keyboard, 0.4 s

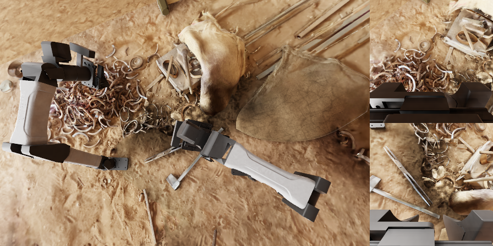R 5 636 38, -31 92 22, 24 -15 96, 66. L -453 592 283, 21 88 42, 90 0 -44, 50. Camera 794, -11 98 15, 99 11 0

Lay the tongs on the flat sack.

R> a47 f17 s22 k3 q13 l5 x5
